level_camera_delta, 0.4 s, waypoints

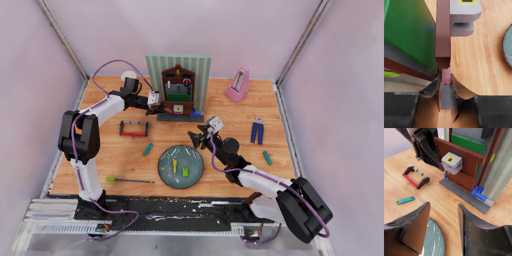R 28 721 413, -66 0 75, 75 2 66, 44. L -106 779 551, 93 36 4, -5 25 -97, 11. Camera 917, 2 86 50, 100 -2 0

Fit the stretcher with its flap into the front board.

R500500500500500500501 L515497493502504496489
